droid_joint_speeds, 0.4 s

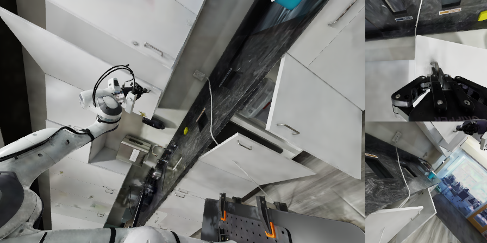R joints 14 -11 -1 -115 6 163 -8, 669 156 555, 83 22 -51, -25 97 0, 10. Camera 132 -454 406, 57 79 -21, 24 -40 -89

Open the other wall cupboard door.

[-0.05, -0.08, 0.06, -0.05, -0.05, -0.05, 0.08, 1.00]
